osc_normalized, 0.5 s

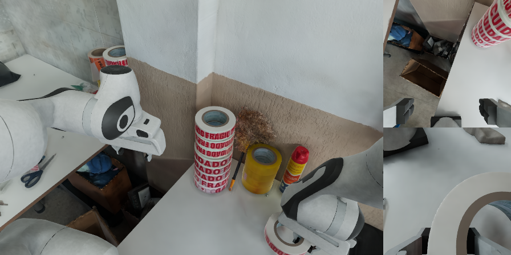R 299 -261 80, -26 12 -96, 40 92 1, 33. L 323 295 318, -1 0 -100, -2 -100 0, 78. Camera -126 -6 873, 73 19 -66, 26 -97 0

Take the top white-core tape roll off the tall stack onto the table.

[-0.003, -0.012, -0.113, 0.003, 0.008, -0.008, 1.00, 0.000, 0.000, 0.000, 0.000, 0.000, 0.000, -1.00]
